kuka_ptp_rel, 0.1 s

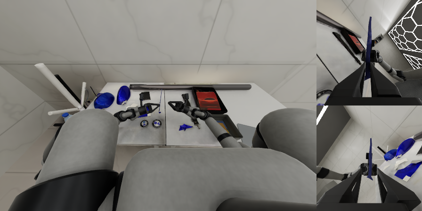R joints 1 26 -12 -95 60 33 -66, 508 -22 212, 22 92 33, 66 11 -75, 39. L joints 0 49 -19 -109 75 24 -46, 490 64 205, 34 -94 6, -61 -17 77, 12. Torso joints 626. Base. Camera 64 60 648, 69 0 -72, 0 -100 0

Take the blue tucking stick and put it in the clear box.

R: PTP_REL {A1 -0.26, A2 -0.58, A3 -0.20, A4 0.61, A5 -0.45, A6 -0.49, A7 -0.59}
R: GRIP(39.6)
L: GRIP(0.0)
